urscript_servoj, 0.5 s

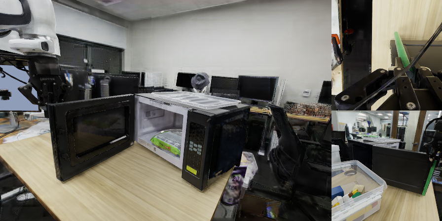R joints -8 -39 9 -163 2 125 83, 323 -13 219, 0 -8 -100, 100 10 -1, 16. Camera 141 -573 363, 79 56 -23, 59 -81 6
servoj([-0.1480, -0.6860, 0.1644, -2.8382, 0.0383, 2.1846, 1.4471])
rq_move(209)

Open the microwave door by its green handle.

servoj([-0.1404, -0.7035, 0.1536, -2.8461, 0.0358, 2.1812, 1.4446])
rq_move(255)
